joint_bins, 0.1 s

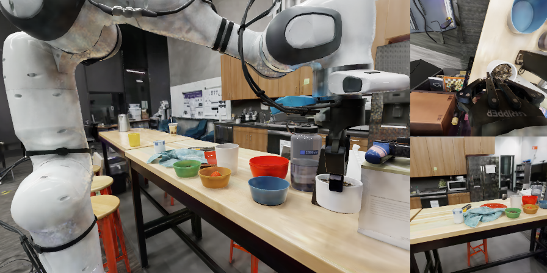R joints -34 -1 -29 -112 0 112 34, 257 -496 128, 0 0 -100, 99 -11 0, 6. Camera -179 -478 294, 84 52 -16, 52 -85 -6

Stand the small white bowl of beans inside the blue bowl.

132 122 130 125 125 126 136 1
